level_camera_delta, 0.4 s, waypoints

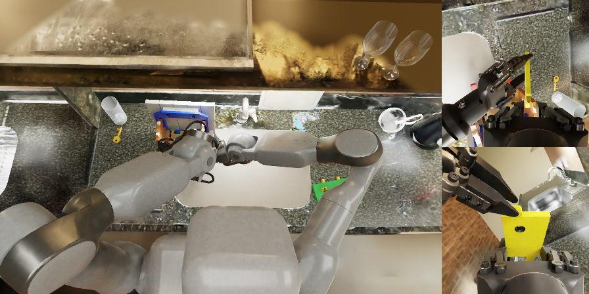R -208 992 269, -95 24 -20, -6 50 87, 55. L -160 905 303, -37 88 29, -88 -43 18, 22. Camera 1217, 1 94 33, 100 -1 0

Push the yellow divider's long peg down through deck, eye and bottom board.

R500500500500500500487 L489534507498501498499
